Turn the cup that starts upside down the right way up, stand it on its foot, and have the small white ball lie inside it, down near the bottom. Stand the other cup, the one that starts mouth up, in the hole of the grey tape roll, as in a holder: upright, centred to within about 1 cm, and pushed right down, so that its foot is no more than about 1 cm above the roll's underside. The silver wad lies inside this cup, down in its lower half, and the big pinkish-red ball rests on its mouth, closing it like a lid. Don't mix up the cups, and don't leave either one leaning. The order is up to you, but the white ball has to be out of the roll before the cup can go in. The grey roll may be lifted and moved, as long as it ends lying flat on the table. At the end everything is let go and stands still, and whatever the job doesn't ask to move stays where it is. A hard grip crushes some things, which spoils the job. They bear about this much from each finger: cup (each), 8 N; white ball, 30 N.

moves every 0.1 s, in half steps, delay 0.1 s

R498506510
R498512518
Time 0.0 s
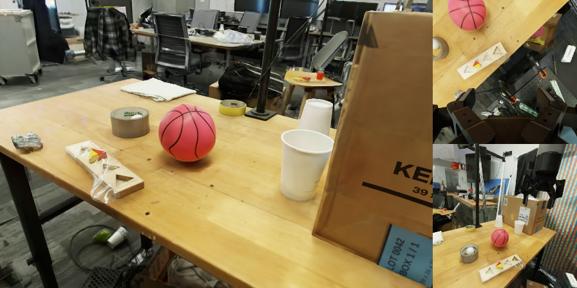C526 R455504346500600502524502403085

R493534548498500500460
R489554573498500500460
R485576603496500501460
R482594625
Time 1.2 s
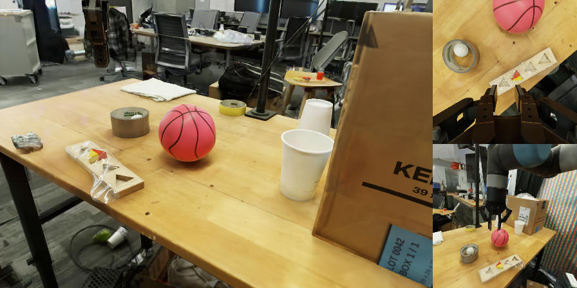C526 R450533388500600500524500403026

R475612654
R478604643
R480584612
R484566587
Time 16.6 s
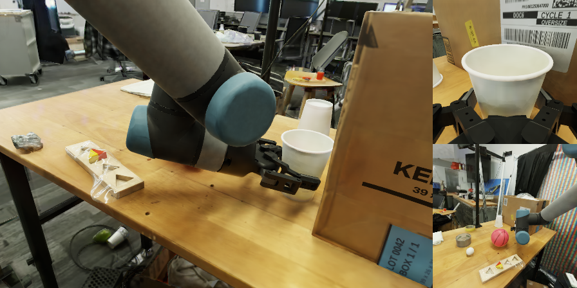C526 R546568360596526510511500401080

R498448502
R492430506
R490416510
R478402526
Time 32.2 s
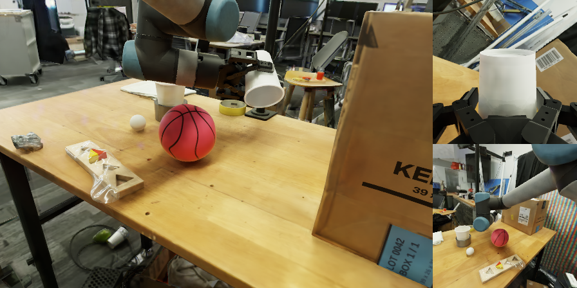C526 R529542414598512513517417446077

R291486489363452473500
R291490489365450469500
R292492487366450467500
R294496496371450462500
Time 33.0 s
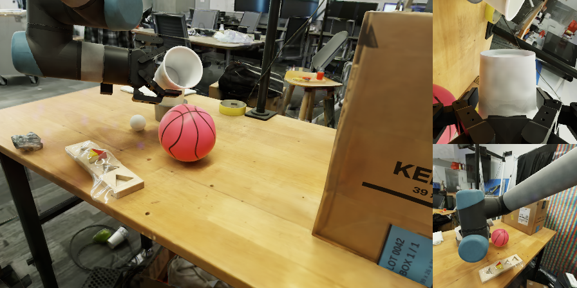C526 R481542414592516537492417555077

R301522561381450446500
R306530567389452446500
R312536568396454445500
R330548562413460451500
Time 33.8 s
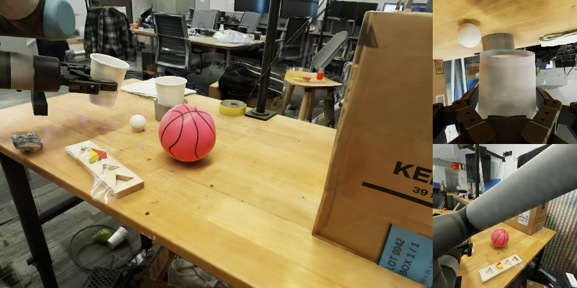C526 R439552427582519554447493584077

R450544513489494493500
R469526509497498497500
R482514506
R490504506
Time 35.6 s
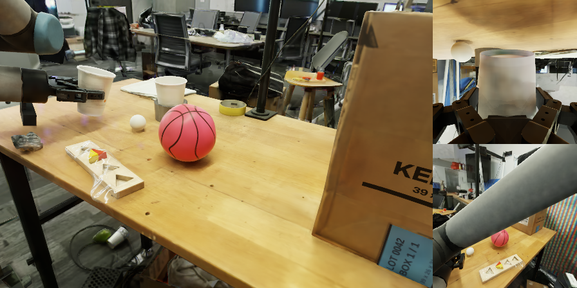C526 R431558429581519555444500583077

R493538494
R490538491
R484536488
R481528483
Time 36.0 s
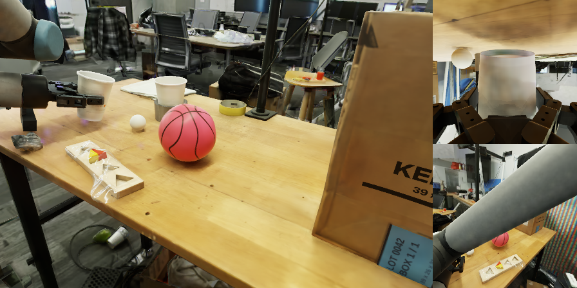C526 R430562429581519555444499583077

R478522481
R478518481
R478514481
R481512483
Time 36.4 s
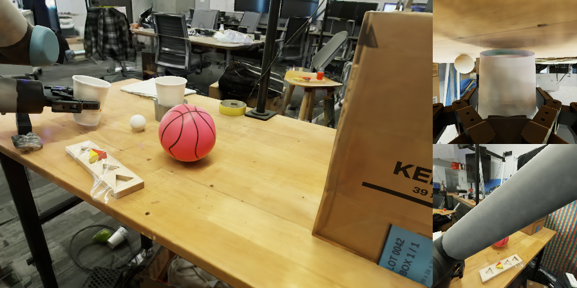C526 R428564427581518555444499583077

R485510486
R490510490498500500508
R494508492498500500508
R497508495498500500508
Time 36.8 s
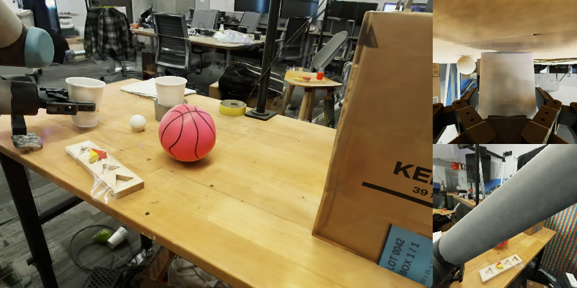C526 R426565426581518555444499583077

R499506496498500500508
R499506496
R499506496
R500504498
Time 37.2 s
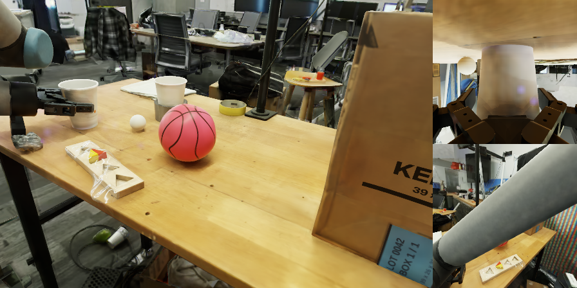C526 R426565425581519555444500583085

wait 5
R495498497
R489496493
R473492484
R461488473
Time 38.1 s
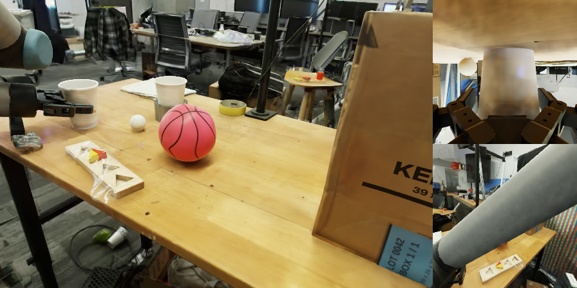C526 R425566425581519555444500583085

R445478463500498502500
R433470454499498504500
R429448453493496511500
R428430455488494518500
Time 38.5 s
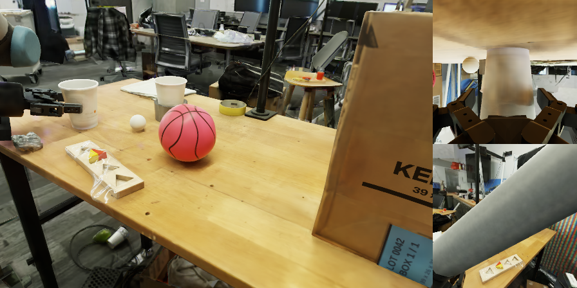C526 R419564421581520555444501583085

R443402462478488532500
R456380469470484542500
R494382480458478556460
R528392486448476566460
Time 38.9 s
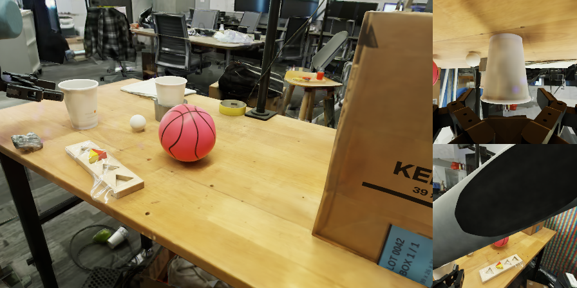C526 R412555417575533557440501580085

R579416495438472574460
R616438502430470581490
R644454506422470581460
R662464510418468582475
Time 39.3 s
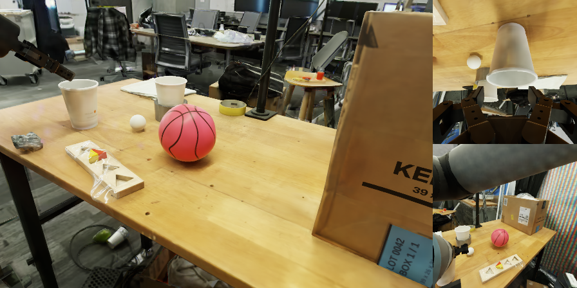C526 R420545417555566551430503572054

R670470512416468579489
R672476513415468577492
R657496511423472567500
R639518509429474558500
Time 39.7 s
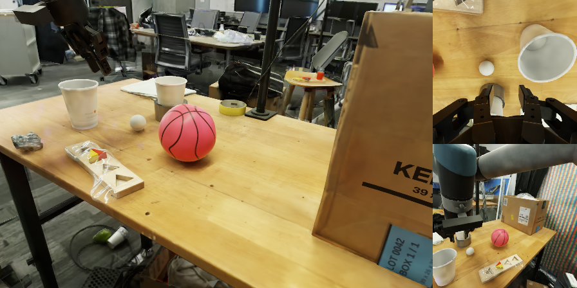C526 R439542419523594526421503561036

R605552506447482541500
R575580503463486528500
R547604500478492517500
R527618500488496509500
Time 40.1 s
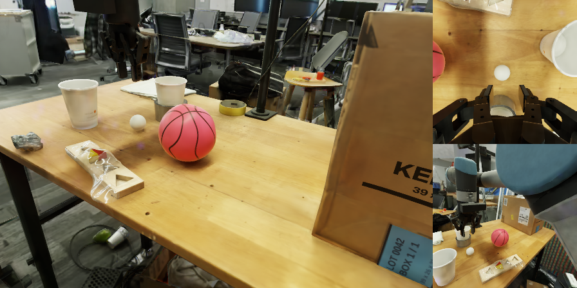C526 R453547419503600503415501553036

R514612501495498505500
R508602500
R504580499
R502560498
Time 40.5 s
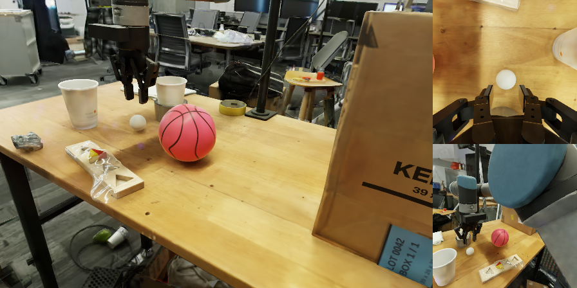C526 R456561420500600500414500552036

R502538498
R502522500
R502512500
R500506500
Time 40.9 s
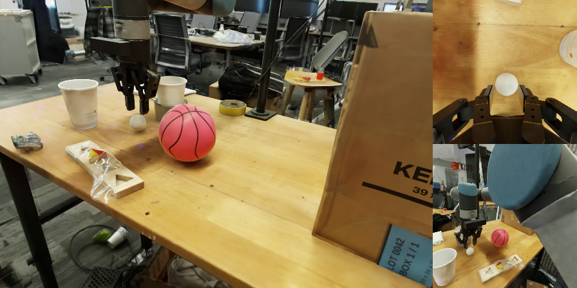C526 R456566420500600500414500552036

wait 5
R500502500
R500504500
R498504498
R498506498
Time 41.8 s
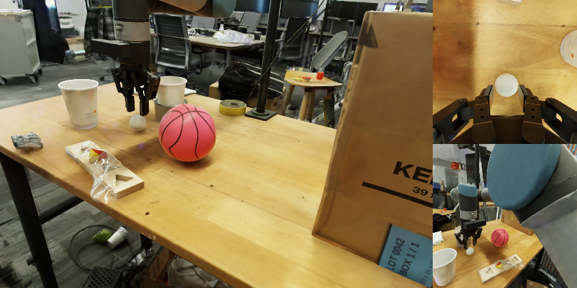C526 R456567420500600500414500552036

R497506497
R498504498
R498504500
R498504500
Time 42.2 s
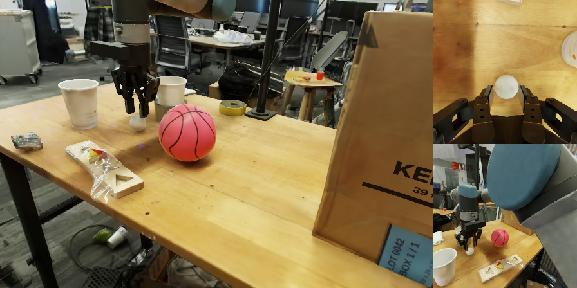C526 R455568419500600500414500552036

hold
R498504500
R500504500
R500506500
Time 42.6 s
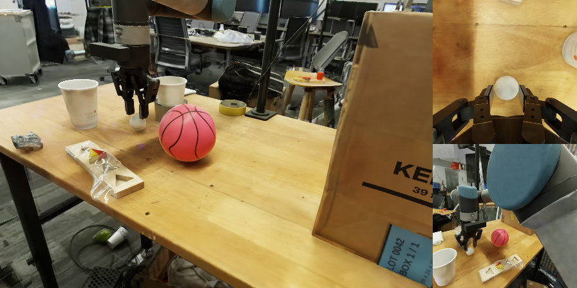C526 R455569419500600500414500552036

R500506502
R500506502
R500506500
R498508500
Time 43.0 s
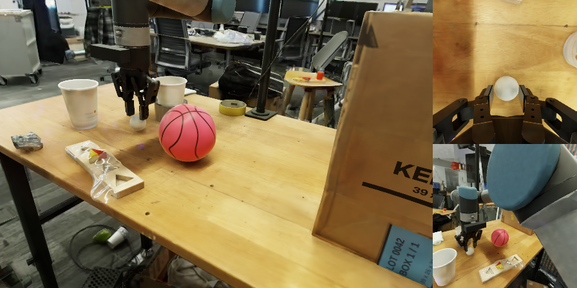C526 R455569419500600500414500552036

R498506500
R498506500
R500506500
R500506500
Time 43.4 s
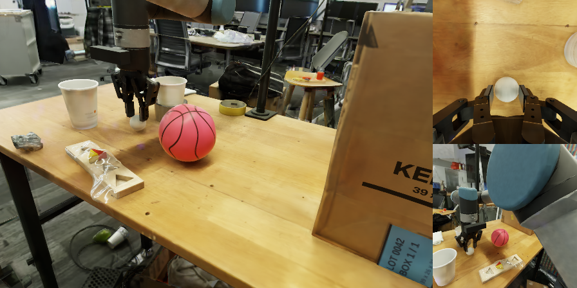C526 R455570419500600500414500552036

R500506502
R500504502
R500504500
R500504500
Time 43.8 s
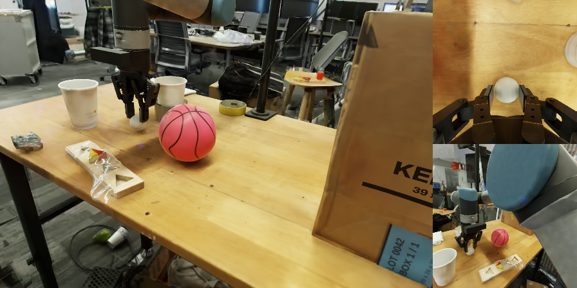C526 R455571419500600500414500552036

R500504500
R500504500
R500504500
R500504500
R500504500
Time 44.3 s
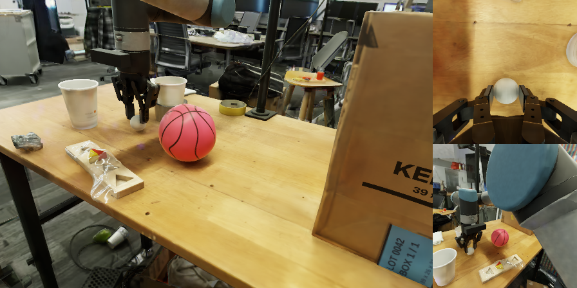C526 R455572419500600500414500552036

R498504500
R498504500
R500500500
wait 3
R500494500
R500490500
R500476500
R498462502
R493434503
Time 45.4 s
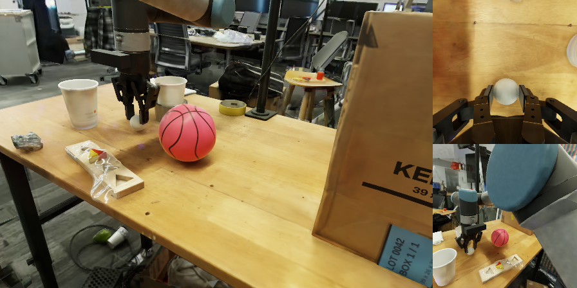C526 R455572419500600500414500552037

R489410504
R480384506
R472366506502498498500
R453362508502492498500
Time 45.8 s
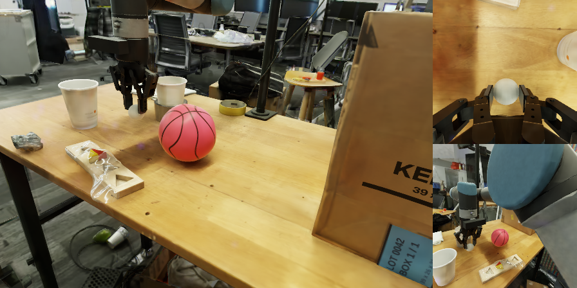C526 R454563419499600499414500552037

R438364510502488498500
R412378515502480498500
R391392518500476498500
R374416521500472498500
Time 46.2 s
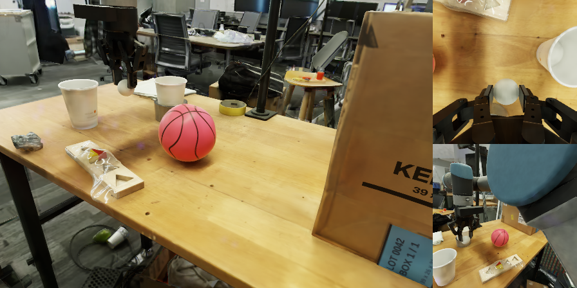C526 R448549420500600500412500548037

R364436522500470498500
R372458520502474500500
R385472519502478500500
R411482514502484500500
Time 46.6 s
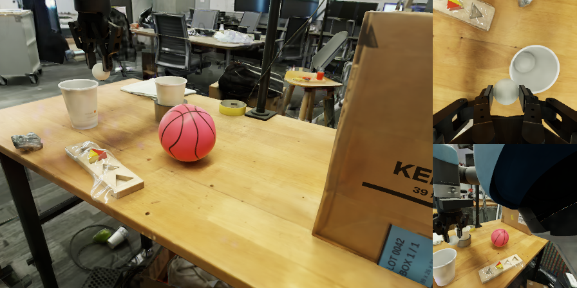C526 R433542423500600499407500538037

R432488511502488500500
R455490506500492498500
R472492504
R483492502
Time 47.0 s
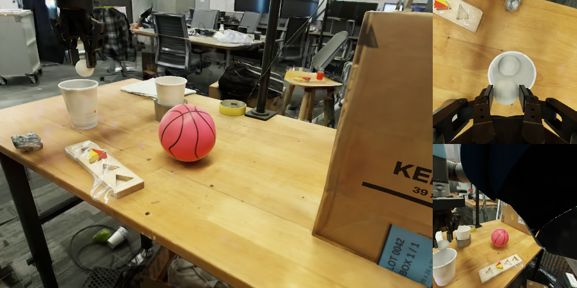C526 R424541425500600500405500532037

R492492500
R494494501
R496494499
R498496500
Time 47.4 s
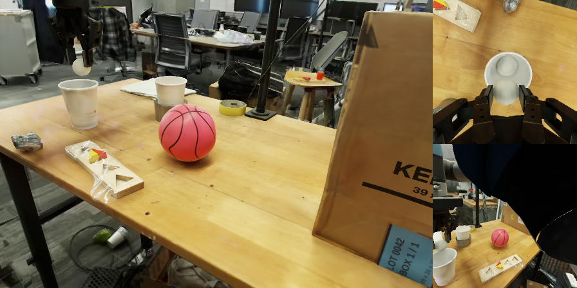C526 R422541425500600500405500531037

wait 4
R500504498
R499508496
R496520491
R493530486
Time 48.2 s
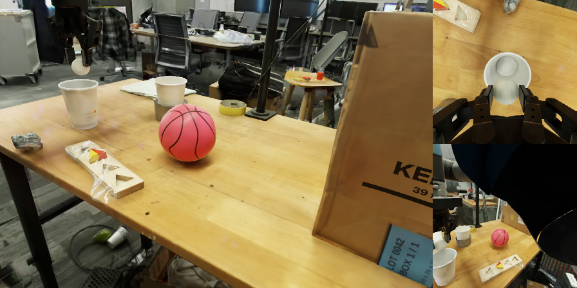C526 R422541425501600499405501531037

R491546484
R489556483
R492560488
R494560492
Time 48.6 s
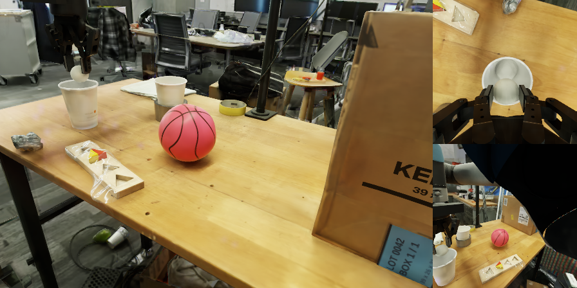C526 R421545423501600499405501532037

R497554495
R497548497
R498538498
R498528498
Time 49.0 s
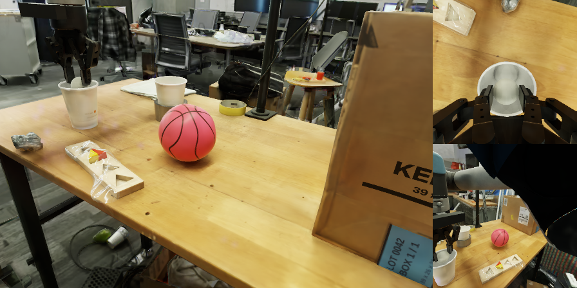C526 R421552422501600500405501532037

R498520500
R498514500
R498510500
R498508500
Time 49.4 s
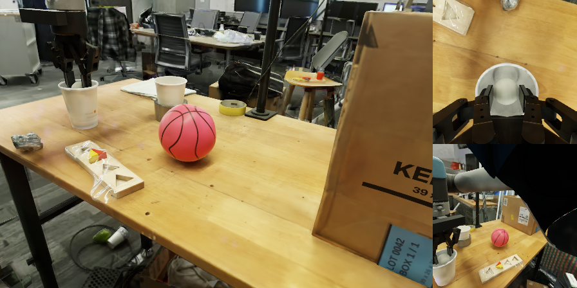C526 R421554422501600500405501532037

R498506500
R498506500
R500504500
hold
hold
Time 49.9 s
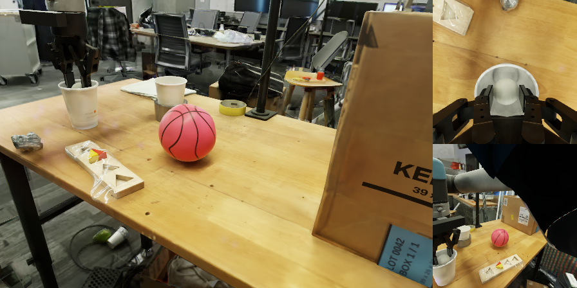C526 R421555422501600500405501531037

hold
R500500500500500500506
R500498500502500500506
R500498500502500500506
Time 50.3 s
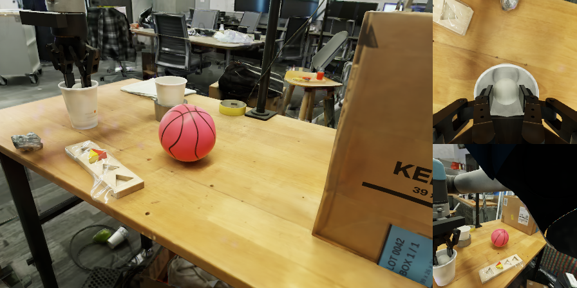C526 R421555422500600500405501531037

R500498500502500500506
hold
R502496498
R502496498
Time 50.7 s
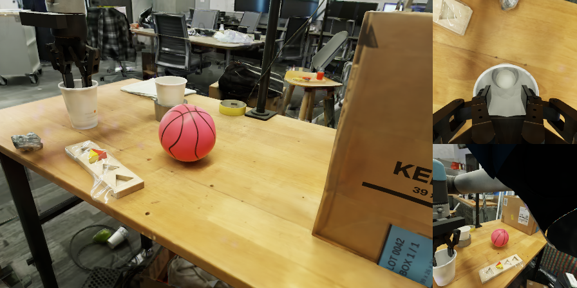C526 R420555422500600500405500531042

R502496498
hold
hold
hold
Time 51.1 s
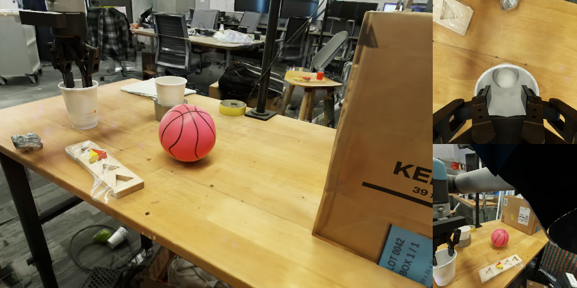C526 R421555422500600501405500531042

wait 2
R500492500
R500484500
R497462495498502500500
R496442491
R486426464500516500514
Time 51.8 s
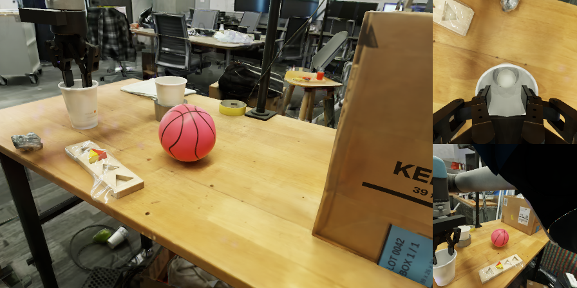C526 R421553422500600500405500532042

R475418437500526500514
R460438397500546500514
R449460365500560500514
R442500349500566500507
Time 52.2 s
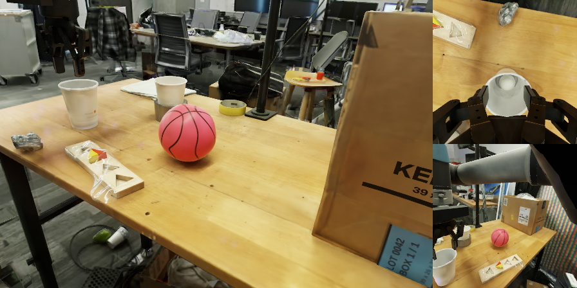C526 R418544415500600500409500541053

R440534343500566500500
R446570360500552500500
R452596378500540500500
R465602410500524500500
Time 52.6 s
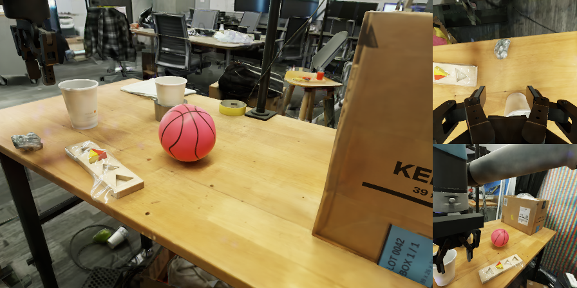C526 R412547397500600500423500563056

R475600437500514500500
R484580462500506500500
R490562479
R494540490
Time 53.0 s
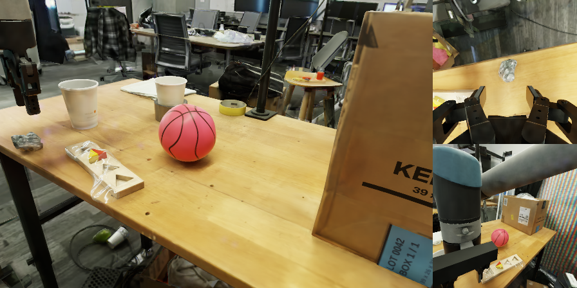C526 R409558389500600500428500569056

R495524495
R497514497
R496510499
R498506500
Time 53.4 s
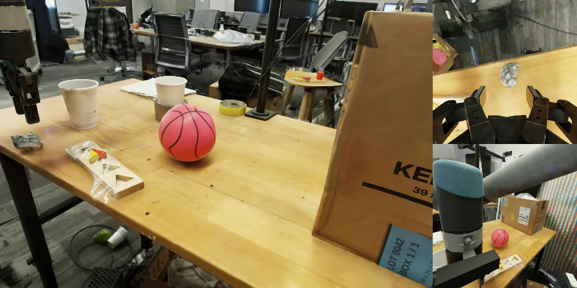C526 R408561388500600500428500569056

R498506500
R498504500
hold
hold
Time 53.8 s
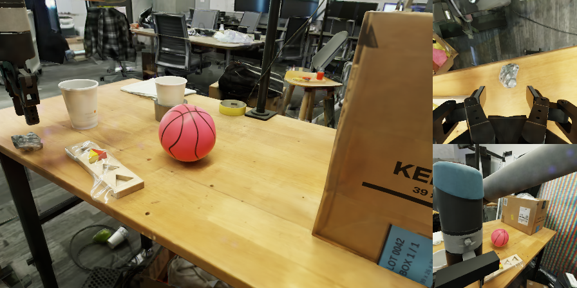C526 R408562388500600500428500569056

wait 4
R496504499500506500500
R492508498500512500500
R489522495500518500500
R485534494500524500500
R485546493500524500500
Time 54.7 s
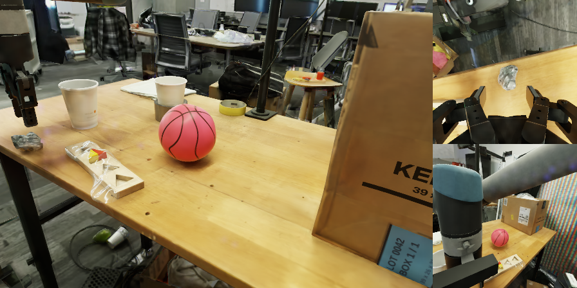C526 R407563387500600500431500572056

R487554495500520500500
R491552496500514500500
R495550497500508500500
R497538497
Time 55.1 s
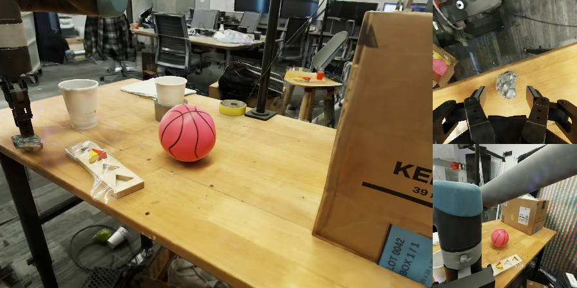C526 R406569387500600500437500578056

R498528500
R498518500500502500460
R500512500500502500460
R500506500500500500460
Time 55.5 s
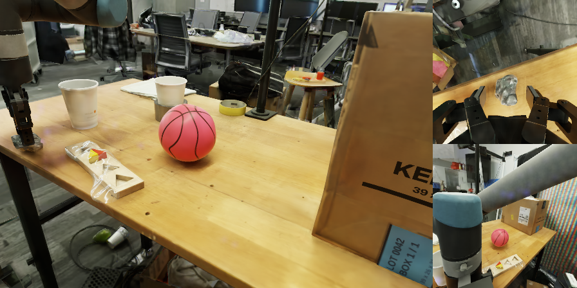C526 R406573387500600500438500579056

hold
R500502500500500500460
R500500500500500500467
R500500500500500500477
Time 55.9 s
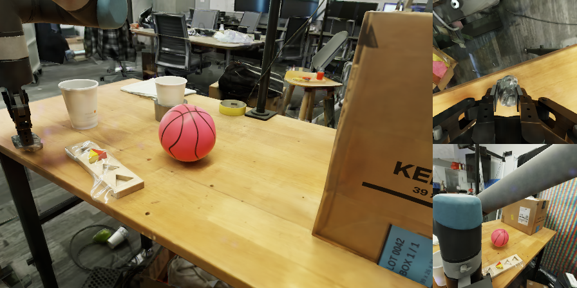C526 R405573386500600500438500579023

R500500500500500500477
R500498500500500500477
R500494500
R503478503
R507462506
R514438511
R521416517
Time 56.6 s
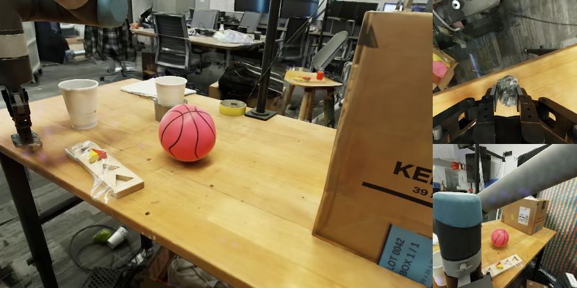C526 R406572387500600499438501579023

R531394526
R539376534502504500490
R550372540504516499490
R557374548506528499490
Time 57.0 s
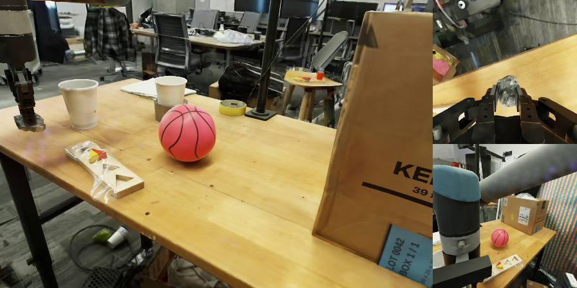C526 R409561389500600499439501579023

R564392552509550498490
R569410557513568499490
R578432563516592500490
R585450569518610500490
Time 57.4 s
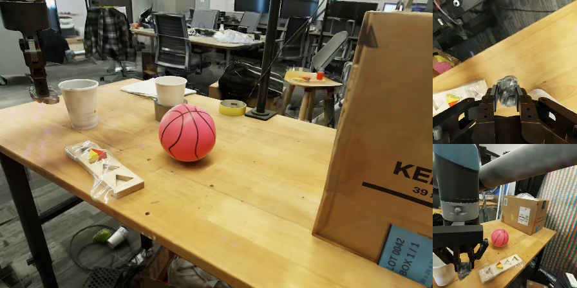C526 R416548395501600502454498589023

R590460574520624501490
R593468577522632503490
R595470577525636506490
R595472577527638508490
